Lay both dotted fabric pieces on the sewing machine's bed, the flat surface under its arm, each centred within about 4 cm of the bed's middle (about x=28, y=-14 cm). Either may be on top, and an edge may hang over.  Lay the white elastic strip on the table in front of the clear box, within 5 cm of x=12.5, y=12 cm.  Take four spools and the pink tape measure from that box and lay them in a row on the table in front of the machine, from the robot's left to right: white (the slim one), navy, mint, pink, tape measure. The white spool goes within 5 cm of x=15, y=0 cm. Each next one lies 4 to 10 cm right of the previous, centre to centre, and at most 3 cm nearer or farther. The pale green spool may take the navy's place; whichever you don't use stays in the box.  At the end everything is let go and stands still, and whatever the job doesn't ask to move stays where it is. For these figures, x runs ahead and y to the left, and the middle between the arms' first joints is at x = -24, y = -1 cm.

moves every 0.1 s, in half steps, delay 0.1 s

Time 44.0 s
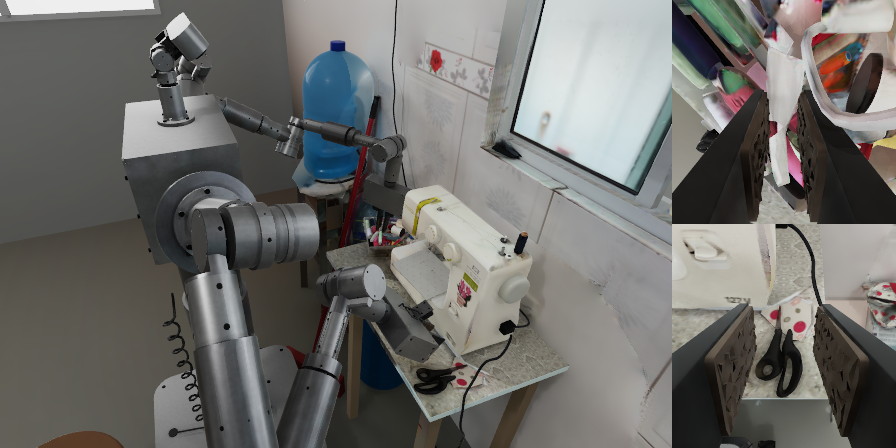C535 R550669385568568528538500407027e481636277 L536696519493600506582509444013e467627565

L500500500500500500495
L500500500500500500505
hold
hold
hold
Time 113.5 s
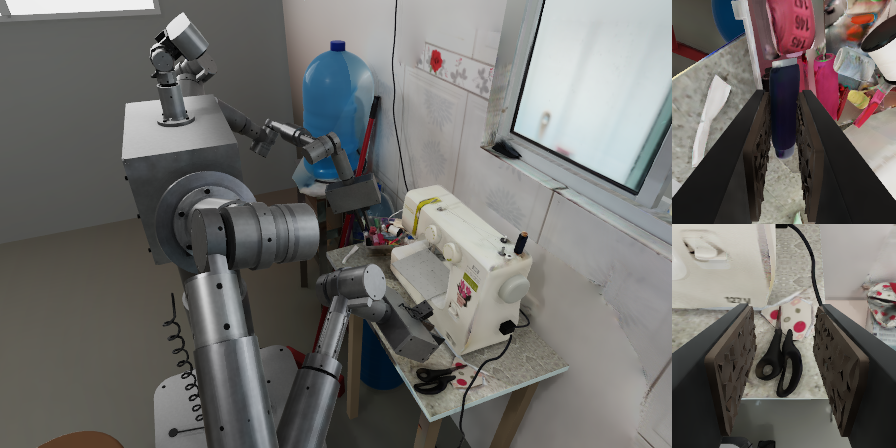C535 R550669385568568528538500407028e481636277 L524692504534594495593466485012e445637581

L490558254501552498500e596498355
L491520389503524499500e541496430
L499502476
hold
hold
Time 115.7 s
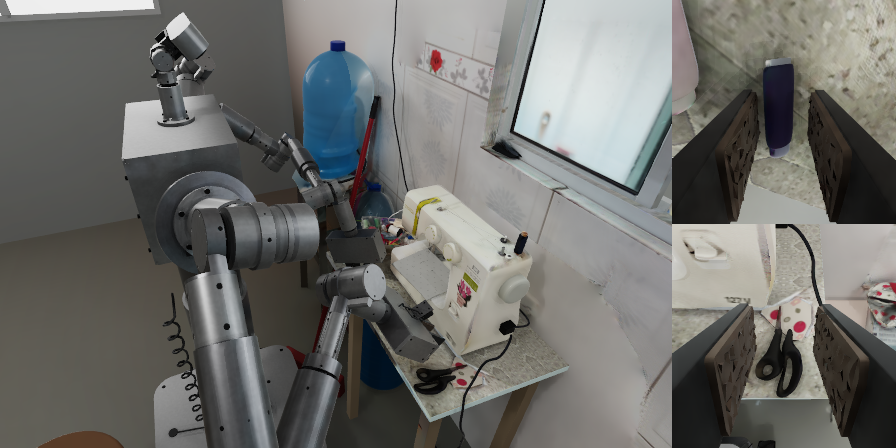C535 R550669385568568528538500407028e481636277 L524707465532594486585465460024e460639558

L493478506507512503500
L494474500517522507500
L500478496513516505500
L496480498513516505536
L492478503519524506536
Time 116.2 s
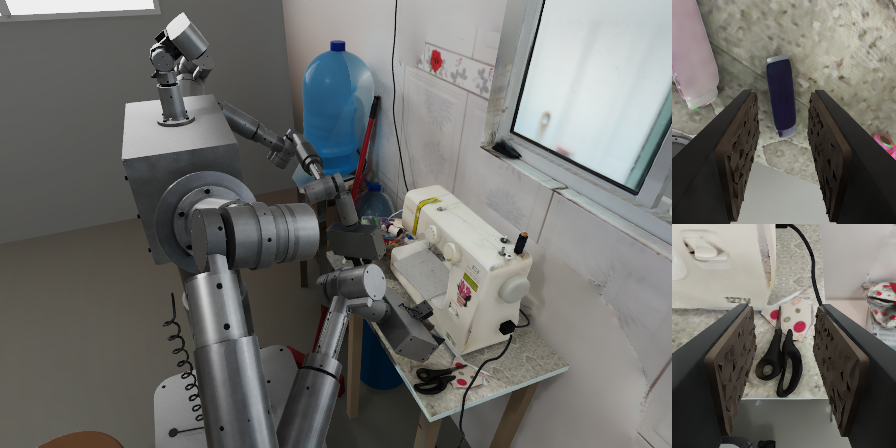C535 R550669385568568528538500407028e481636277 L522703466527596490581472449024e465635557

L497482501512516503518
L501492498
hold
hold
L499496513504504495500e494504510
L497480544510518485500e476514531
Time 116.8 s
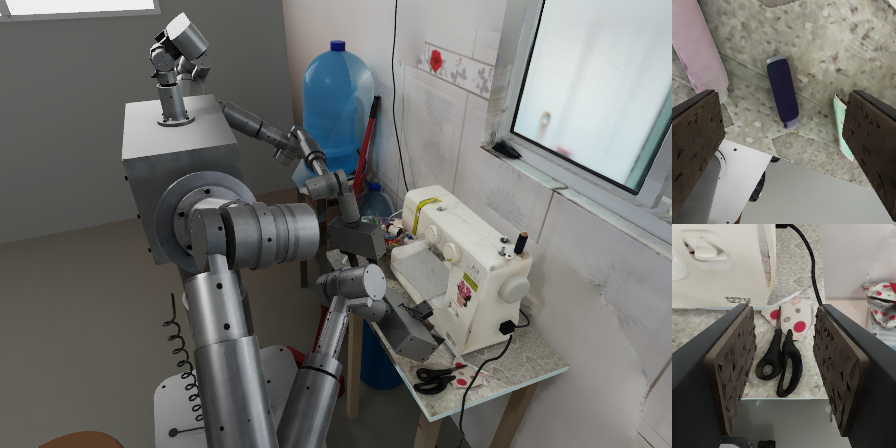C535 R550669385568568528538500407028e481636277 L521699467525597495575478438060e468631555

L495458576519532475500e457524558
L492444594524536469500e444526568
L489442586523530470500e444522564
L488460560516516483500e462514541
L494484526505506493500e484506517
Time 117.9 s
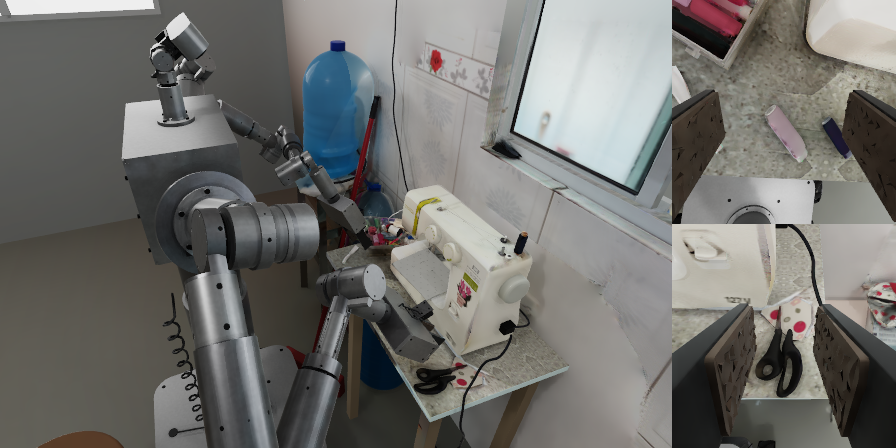C535 R550669385568568528538500407028e481636277 L519686487547588503549477416060e456637569

L535516551500514483500e435522547
L541522579505520476500e404528567
L535522600514524471500e383524571
L522518610524528469500e370516570
L506514608531530472500e369506561
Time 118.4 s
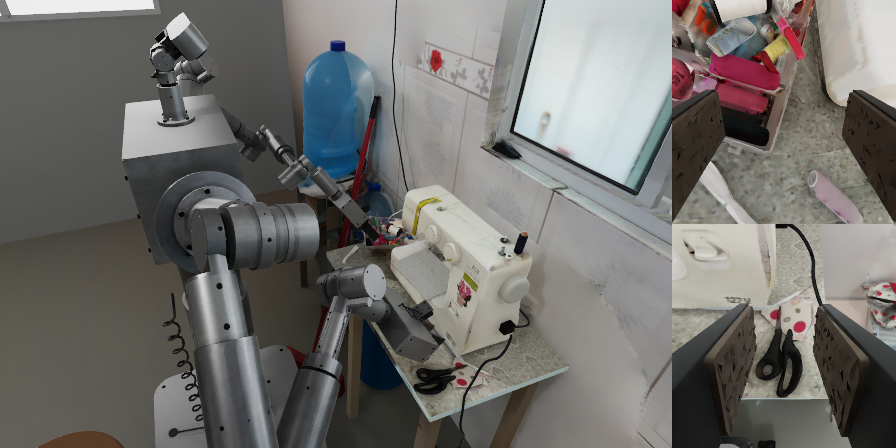C535 R550669385568568528538500407028e481636277 L528690505565576499525477406060e435642583

L491510596531530476500e382496551
L484506571526524483500e404490539
L485506543517514490500e442492522
L493504517508506497500e477496508
L498502504
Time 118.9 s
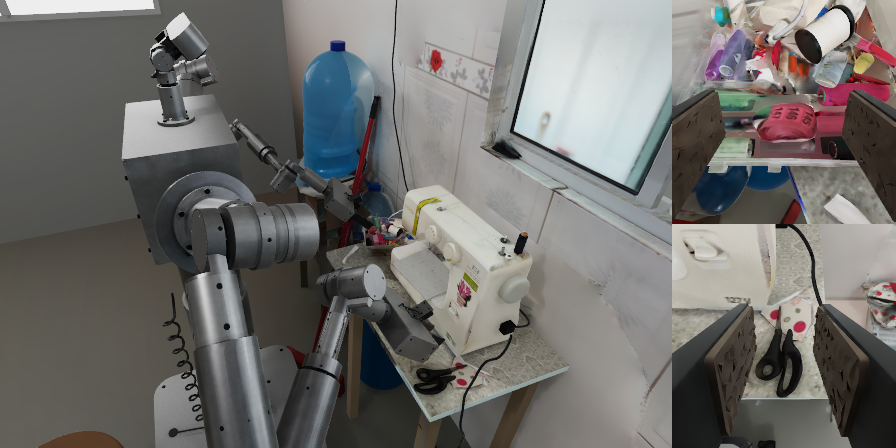C535 R550669385568568528538500407028e481636277 L527691523577564500502497400060e411641594

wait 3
L505504498e503502497
L517512496e512506492
L519514495e515506491
L512506496e509504495
hold
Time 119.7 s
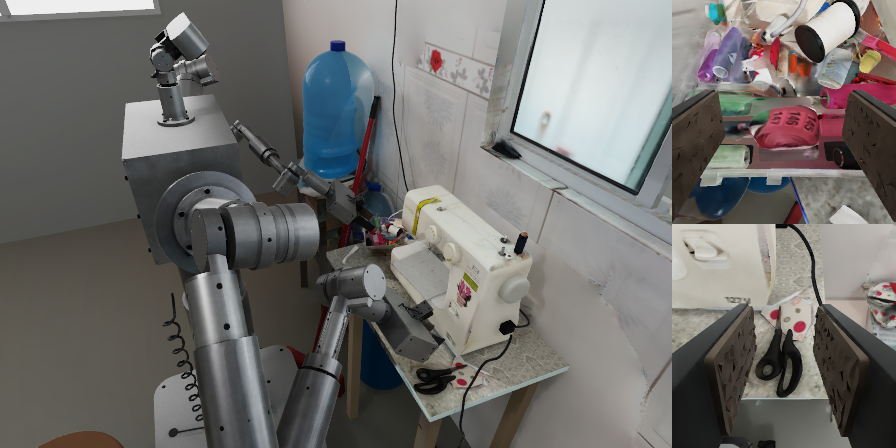C535 R550669385568568528538500407028e481636277 L529693523577564500502497400060e412642593

hold
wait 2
L503504499
L507508499
L507510499
L506510500
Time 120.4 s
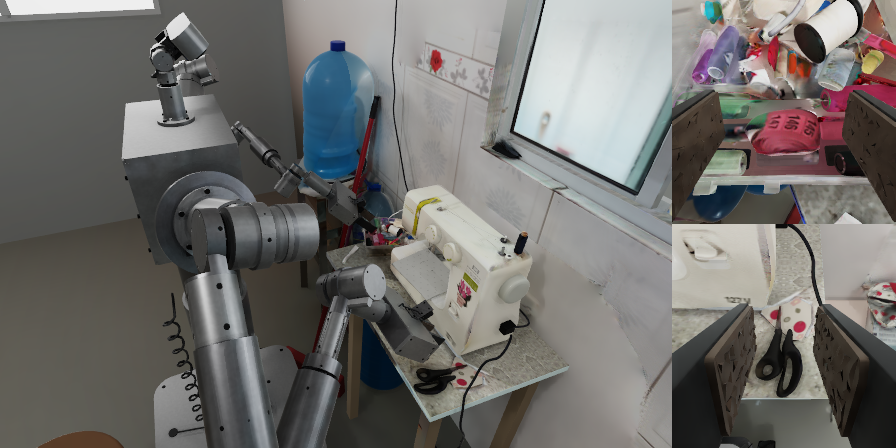C535 R550669385568568528538500407028e481636277 L530694523577564500502497400060e413642592

L504506500
L502506501
L500508500
L500508500
L498506499
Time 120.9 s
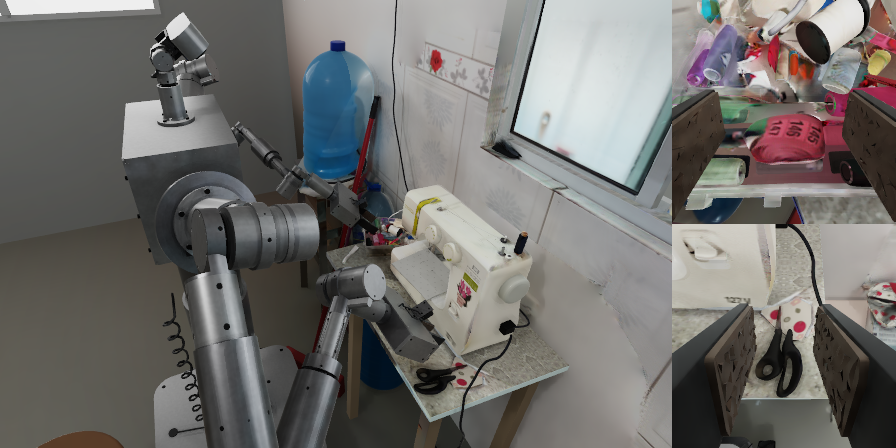C535 R550669385568568528538500407028e481636277 L531696523577564500502498400060e413643592

L497506501
L499506502
L499506502
L500506500
L498506499
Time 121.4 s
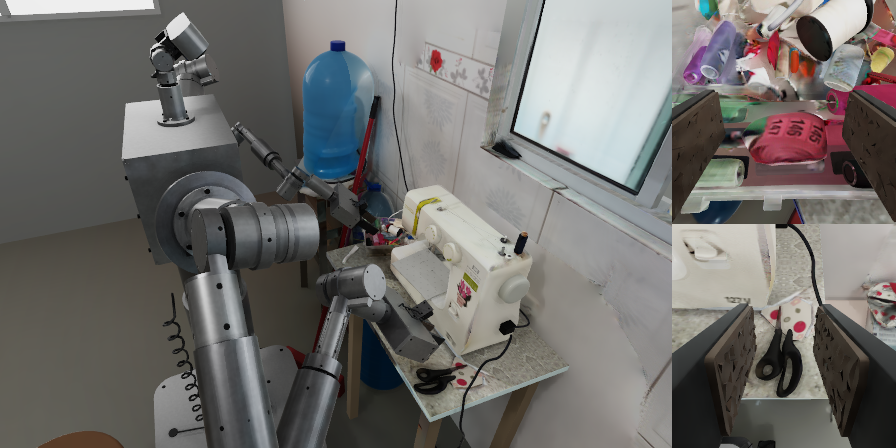C535 R550669385568568528538500407028e481636277 L532697523577564500502498400060e413643592

L498506499
hold
L500504500
L500504500
L500504500
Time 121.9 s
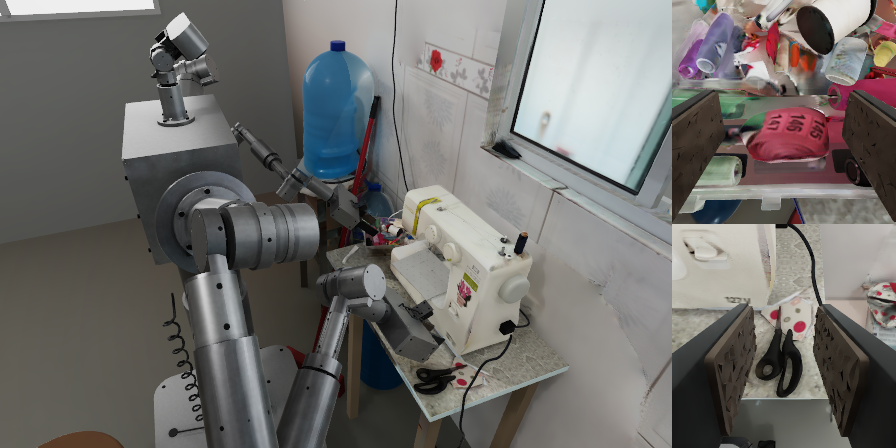C535 R550669385568568528538500407028e481636277 L531698523577564500502498400060e413643591

L500504500
L500506500
L500506500
hold
hold
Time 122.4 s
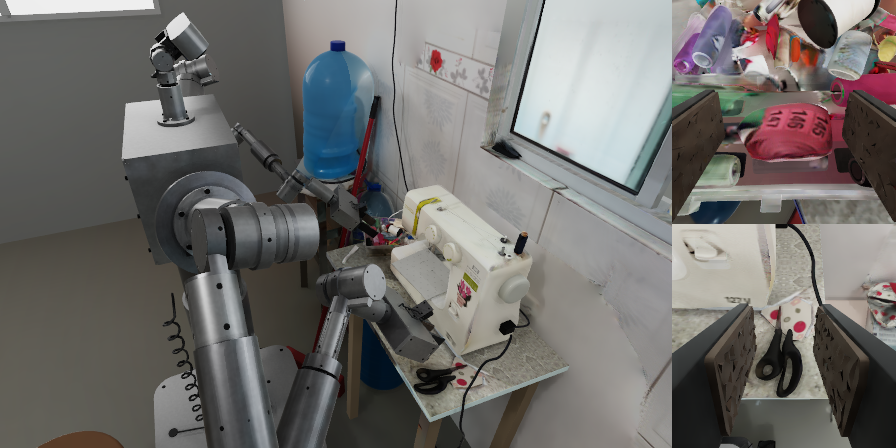C535 R550669385568568528538500407028e481636277 L532699523577564500502498400060e413644591

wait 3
L500500500500500500495
L499500502500500500495
L500500500500500500492
L500500500500500500492
L500500500500500500492
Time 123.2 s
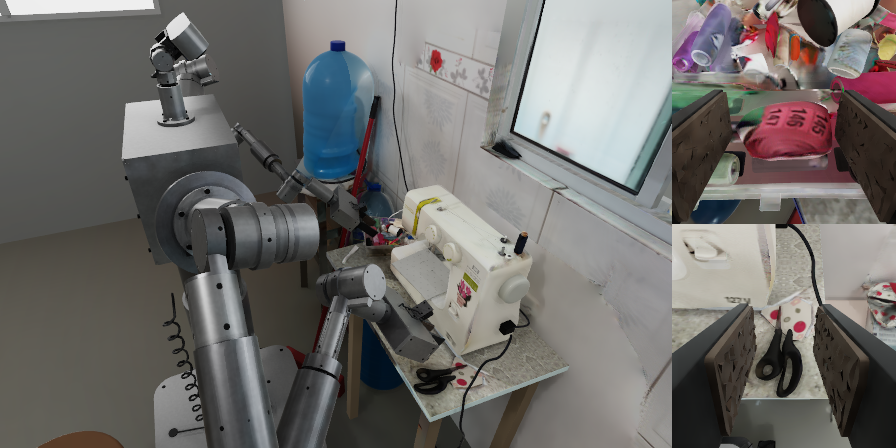C535 R550669385568568528538500407028e481636277 L531699523577564500502498400051e413644591

L500500500500500500492
L500500500500500500492
L500500500500500500492
L500500500500500500495
L500500500500500500506
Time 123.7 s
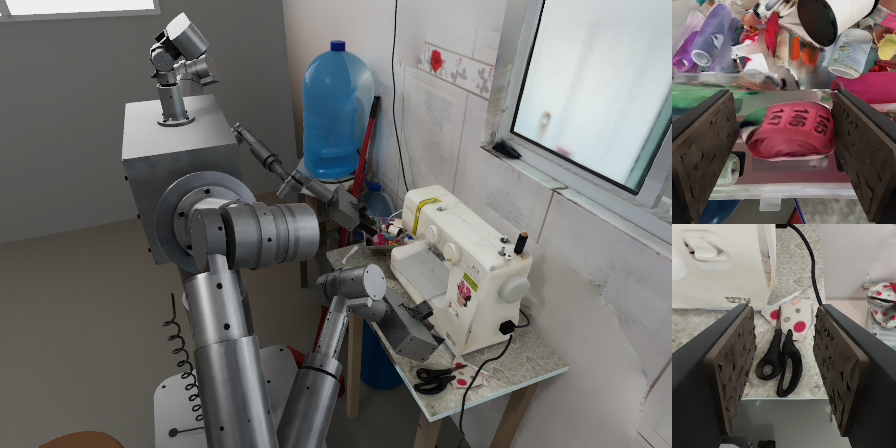C535 R550669385568568528538500407028e481636277 L531699523577564500502498400046e413644591

hold
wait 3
L503488503
L502476505
L502482505
L498482504
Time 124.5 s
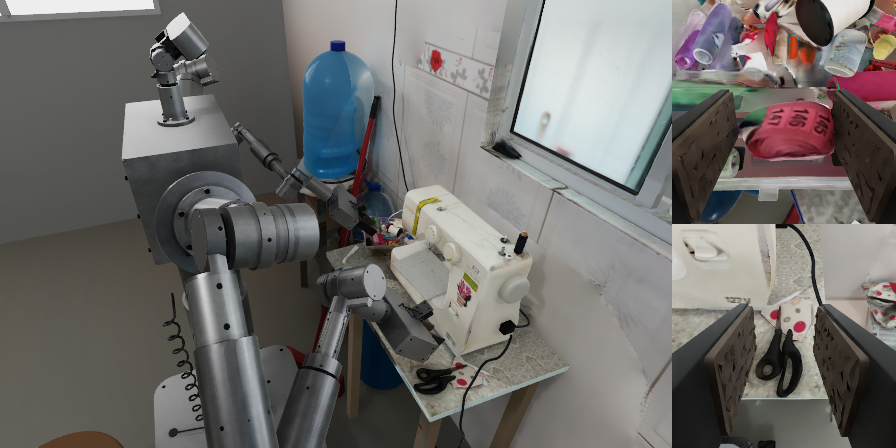C535 R550669385568568528538500407028e481636277 L531698523576564499502497400046e413643592

L494478500
L486478497
L480482496
L482486497
L488492497
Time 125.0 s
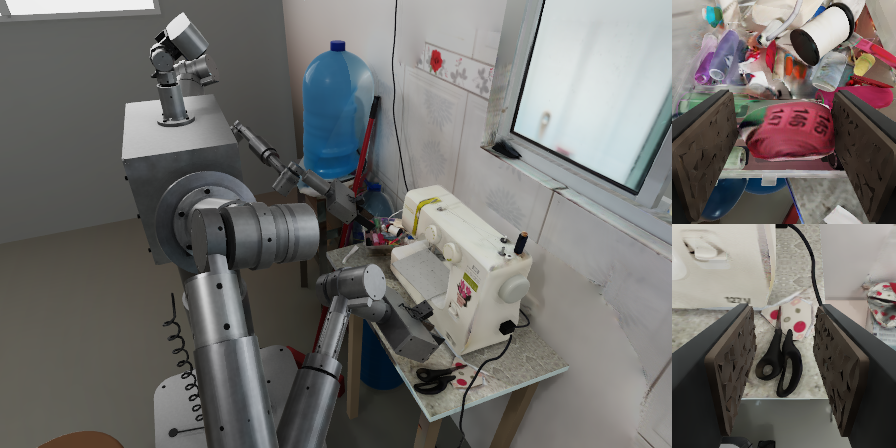C535 R550669385568568528538500407028e481636277 L529692522577564499502497400046e412642593

L490494498
L493494497
L493496497
L494496498
L494498498
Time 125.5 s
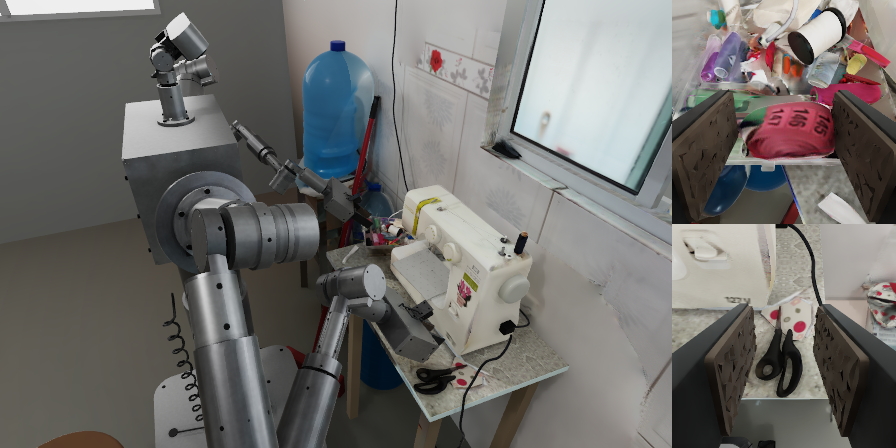C535 R550669385568568528538500407028e481636277 L527690522577564499502497400046e411642593

L494498498
L496498498
L496498498
L496498498
L496498498
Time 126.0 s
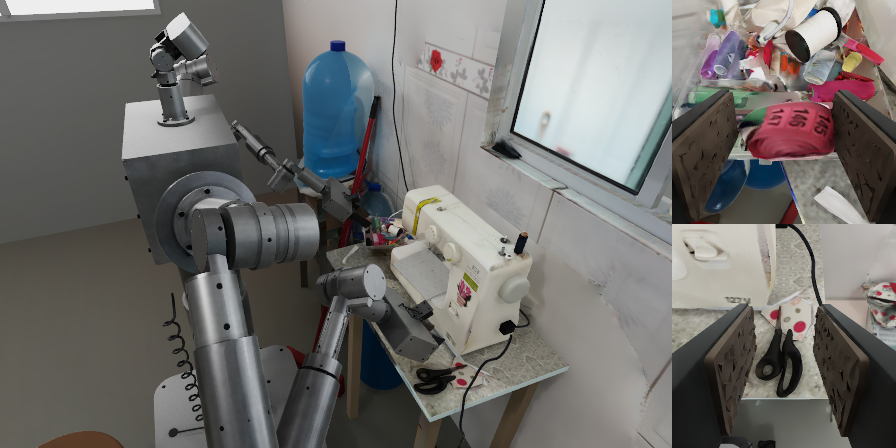C535 R550669385568568528538500407028e481636277 L525690521577564499502497400046e411642593

L496498498
L496498498
L496498498
L496498498
L494498498
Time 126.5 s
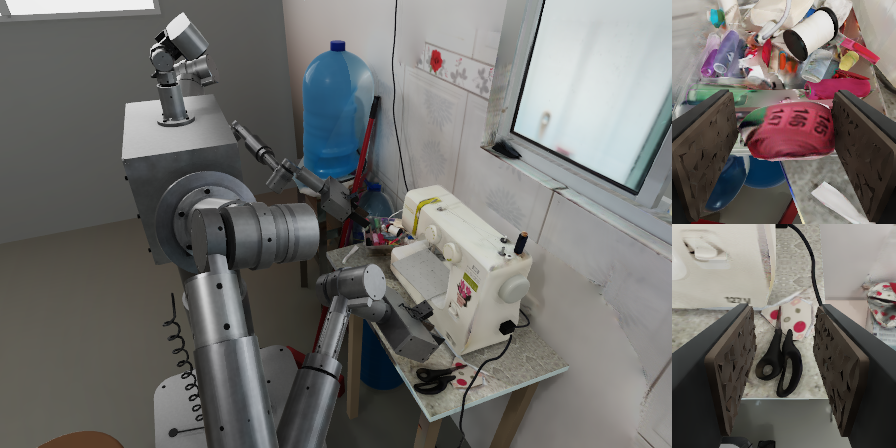C535 R550669385568568528538500407028e481636277 L525689521577564499502497400046e410642593

L496496498
L496498498
hold
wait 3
L508506481497500501500e515508489
L522518431494500504500e561522462
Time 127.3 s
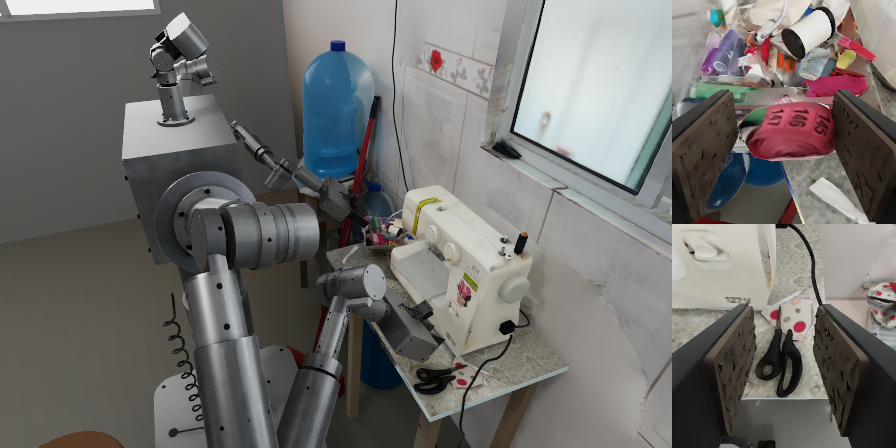C535 R550669385568568528538500407028e481636277 L524689520577564500502497400046e413643591

L536528364491500507500e619532425
L542524306492504510500e661528386
L536510275497508507500e677508356
L521494273503510503500e671484341
L504480299510510497500e642466342
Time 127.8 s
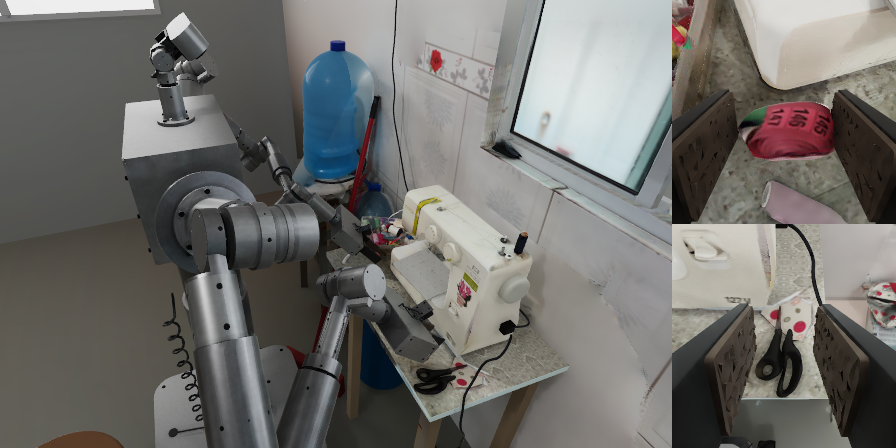C535 R550669385568568528538500407028e481636277 L531696479571570496501492400046e442647568

L495476342513510495500e602462367
L494480405509506495500e557472413
L495488459e521488463
L501496492
hold
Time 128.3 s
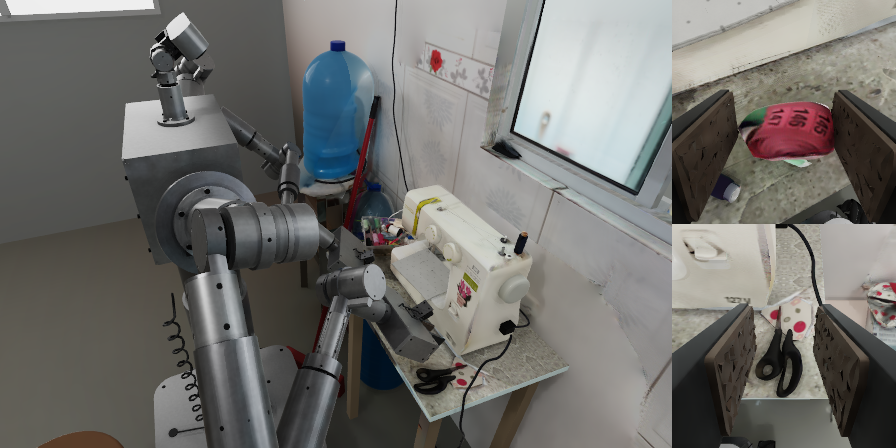C535 R550669385568568528538500407028e481636277 L530692450573568496496499400046e463641543

hold
hold
L505506487e503498488
L520518456502502501500e509496456
L533528418501504503500e515492420
L539530395e514488396
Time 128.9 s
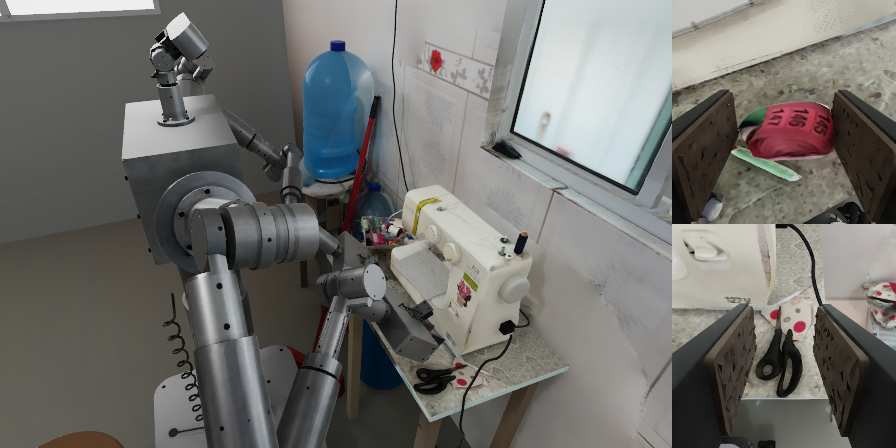C535 R550669385568568528538500407028e481636277 L534696446572569497496499400046e464640537

L533528392501504503500e508484391
L522520408e502484406
L512510440e499488439
L504502474e499494476
L500500494
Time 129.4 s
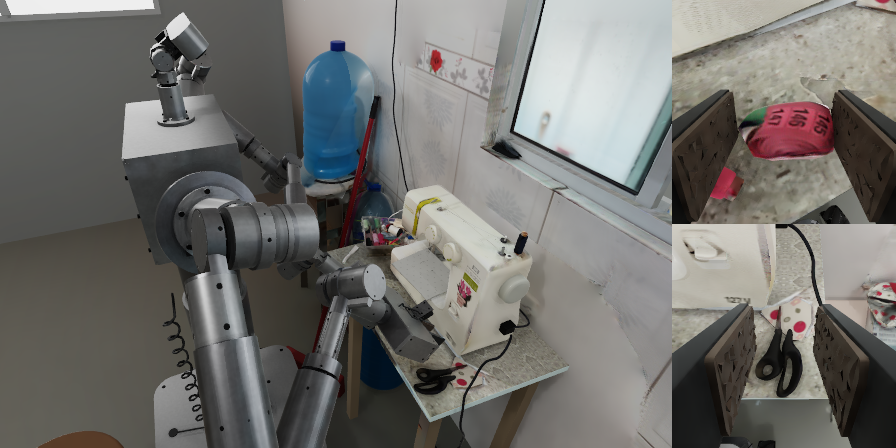C535 R550669385568568528538500407028e481636277 L540702424571570495493500400046e465638516

hold
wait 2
L499512497
L497522497
L497516497
L499514497
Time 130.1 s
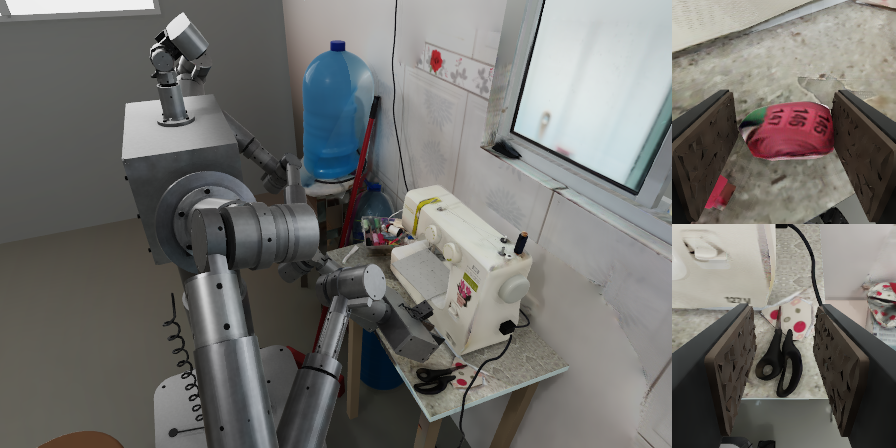C535 R550669385568568528538500407028e481636277 L541703424571570496494500400046e465638515

L500518500e509490499
L500516500e511488500
L502508501
L500506500
L500504500500500500514
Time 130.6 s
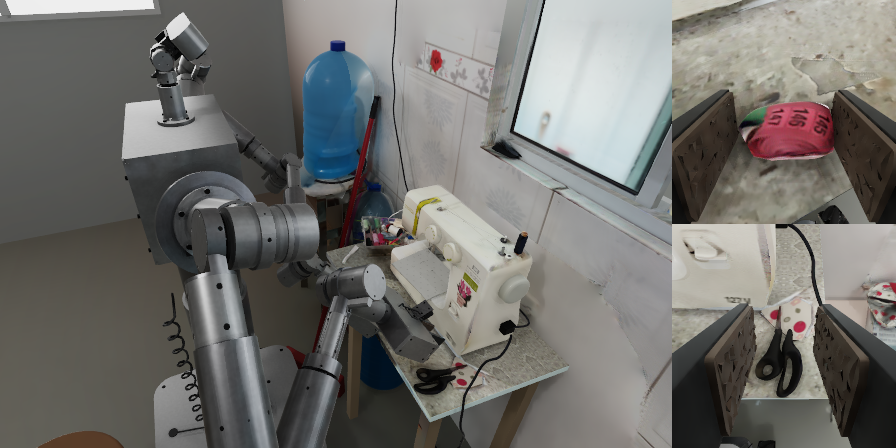C535 R550669385568568528538500407028e481636277 L540707423571570495493500400046e465637514

L500502500500500500510
hold
hold
hold
hold
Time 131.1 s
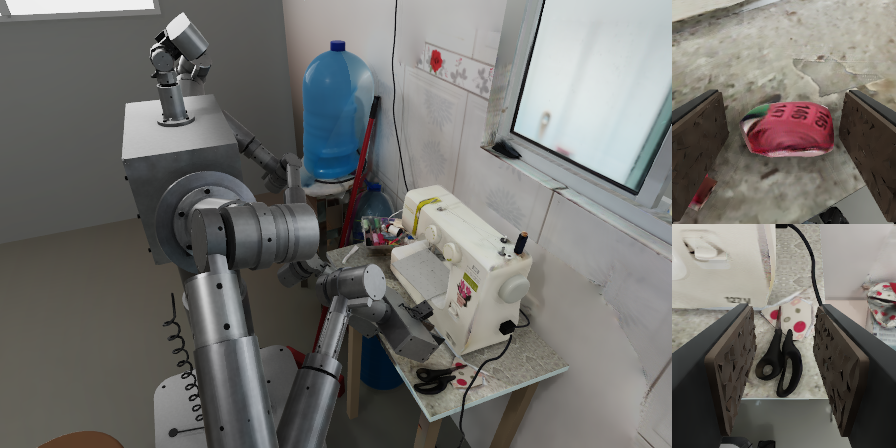C535 R550669385568568528538500407028e481636277 L540707423571570495493500400056e466637514

hold
L496492505
L492486510
L488484508e513488516
L485484505e514486512
L484478502500502500522
L480480502500502500522
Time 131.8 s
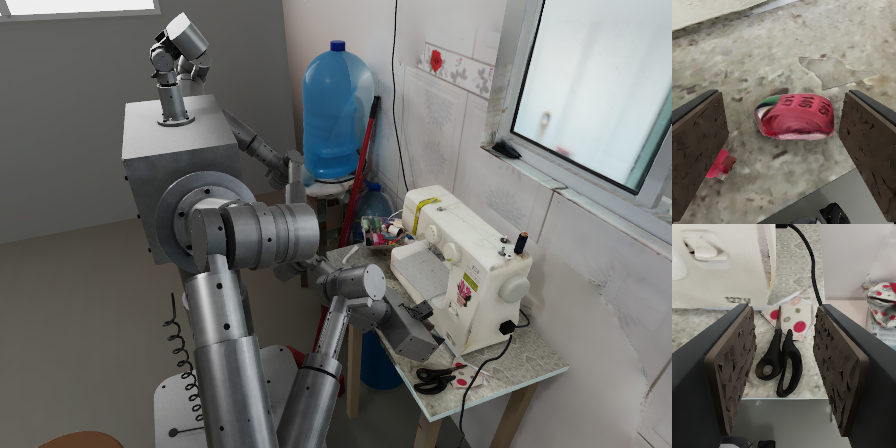C535 R550669385568568528538500407028e481636277 L537704425571570495493500400064e467635516

L488490502500500500506
hold
hold
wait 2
L500500511501498503500e500500506
L495498535499494508500e502504527
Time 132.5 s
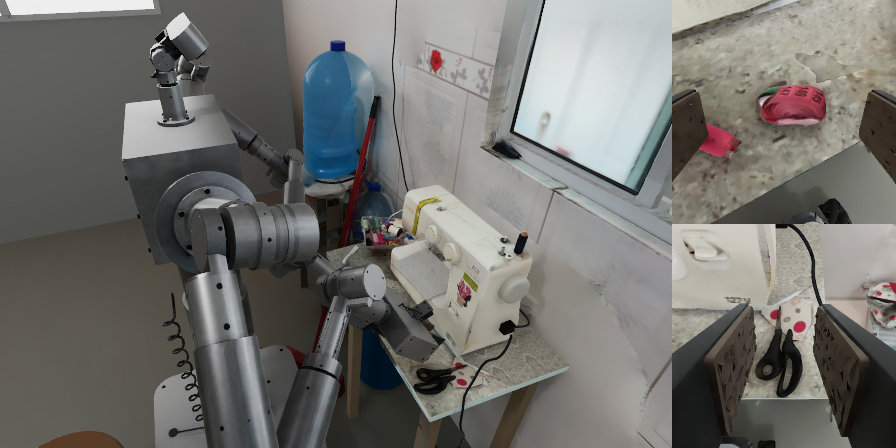C535 R550669385568568528538500407028e481636277 L534702425571570495493500400078e468635518

L490498567498490516500e501510556
L485494602495486522500e496516585
L476484628494484526500e487518607
L468474649496484526500e477516625
L461460665494484526500e465512635
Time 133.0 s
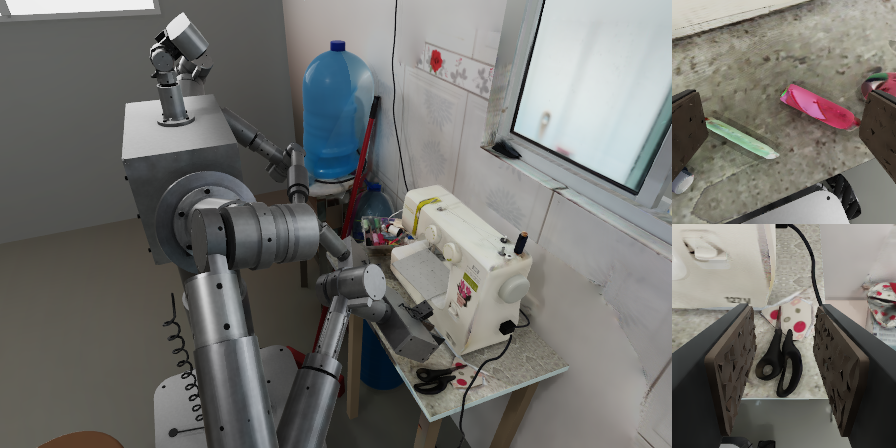C535 R550669385568568528538500407028e481636277 L531700445560580499502496400078e467638534

L451446674495486524500e451508642
L440434679495488522500e438502641
L430426677498492516500e427494637
L425424668502496512500e423486626
L421426651503498508500e422478611
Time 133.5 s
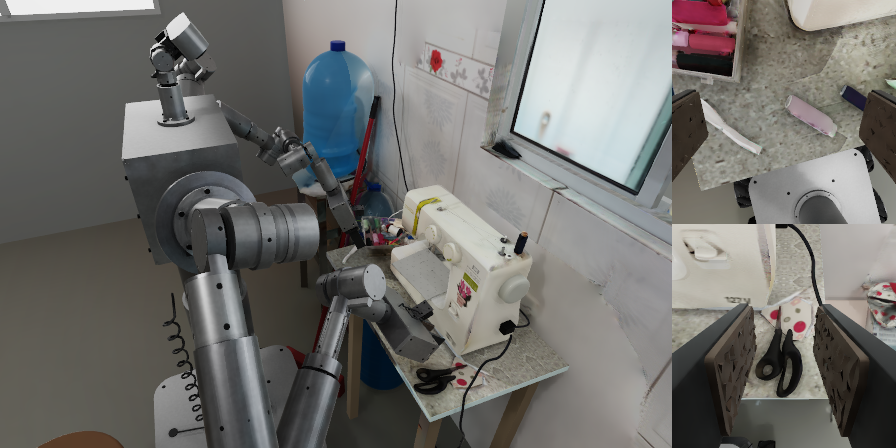C535 R550669385568568528538500407028e481636277 L516684489543590500514494401078e454639570

L423430631504500506500e425476595
L429442605507502505500e436476573
L445458577506502502500e451480551
L467476545e470486531
L486492518e489494511
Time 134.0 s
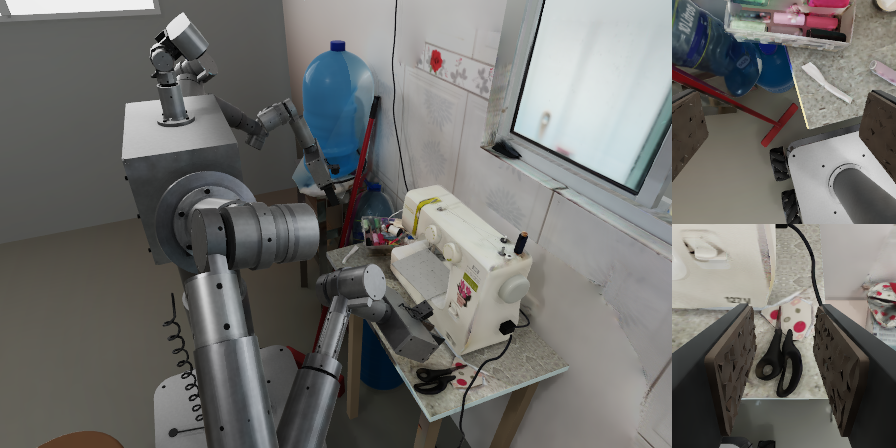C535 R550669385568568528538500407028e481636277 L497666520538592504513499401078e436633592

L497498503
hold
hold
hold
hold
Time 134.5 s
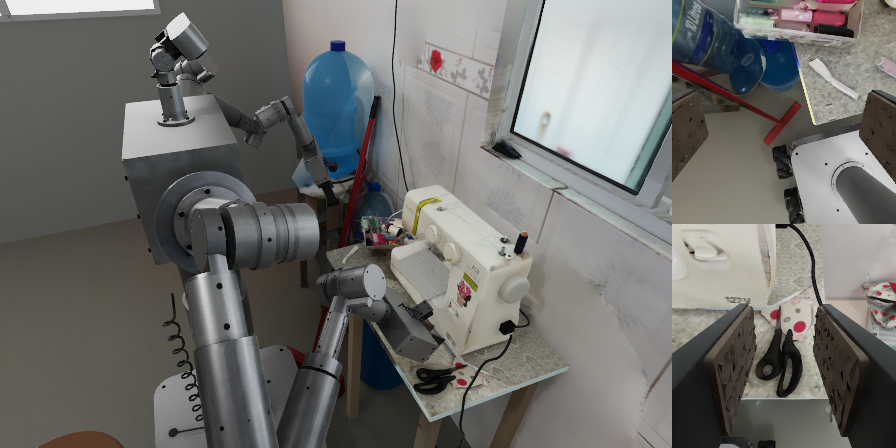C535 R550669385568568528538500407028e481636277 L496666522538592504513499401078e435632594

hold
hold
hold
hold
hold
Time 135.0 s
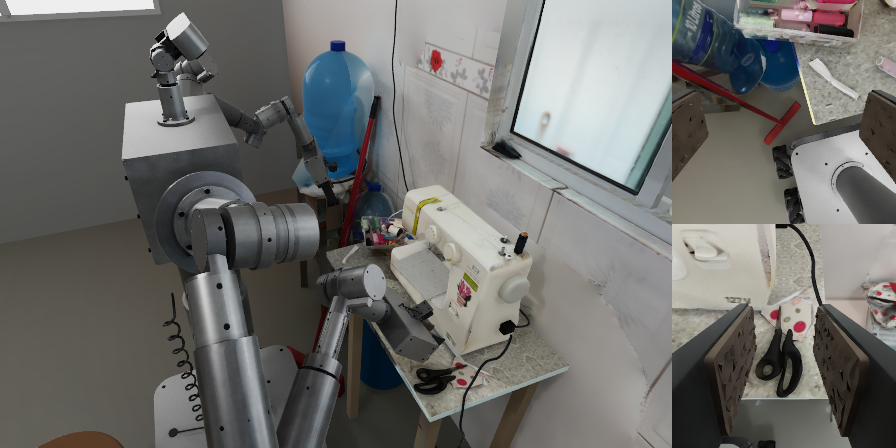C535 R550669385568568528538500407028e481636277 L496666522538592504513499401078e435632594

hold
hold
hold
hold
hold
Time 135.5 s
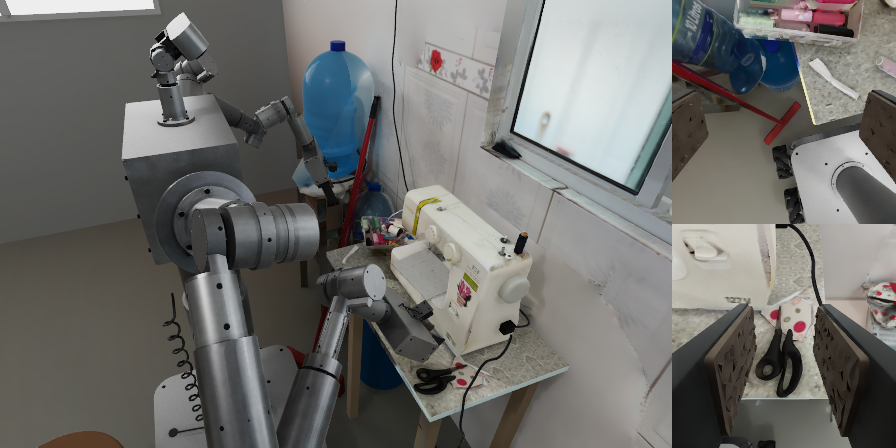C535 R550669385568568528538500407028e481636277 L496666522538592504513499401078e435632594

done
